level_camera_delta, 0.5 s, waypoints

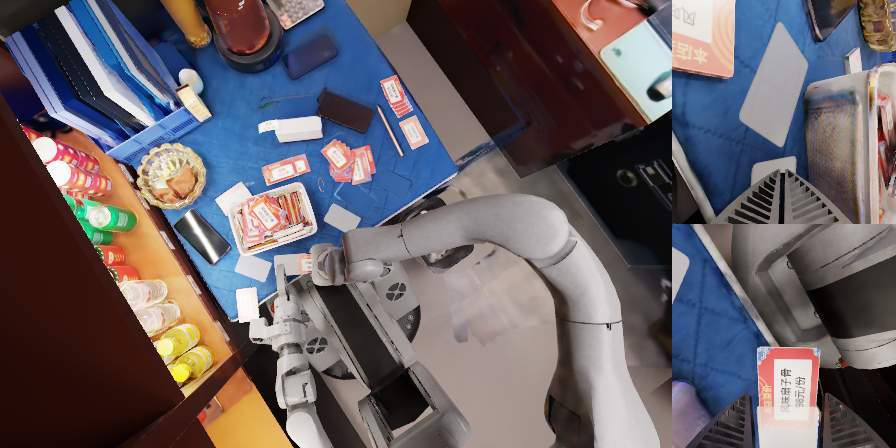R -56 1043 -12, -27 96 0, 6 2 -100, 55. L -153 1063 -28, -19 58 79, -10 -82 57, 0. Camera 1080, 0 100 9, 100 0 0

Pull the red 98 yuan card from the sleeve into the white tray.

R498512500500500500502 L500500500500500500503
